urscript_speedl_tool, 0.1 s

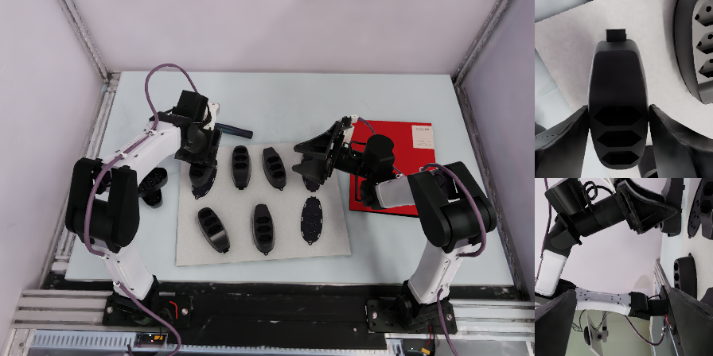R 74 773 492, -92 1 39, 1 100 0, 87. L -175 866 540, 12 91 40, 97 -2 -25, 53. Camera 945, 0 87 49, 100 0 0

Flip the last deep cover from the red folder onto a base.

speedl(in_tool([0.000, 0.000, 0.000, 0.00, 0.00, 0.00]), a=5) # right
rq_move(6) # right
speedl(in_tool([-0.011, 0.002, 0.004, 0.02, -0.05, -0.02]), a=5) # left
rq_move(219) # left
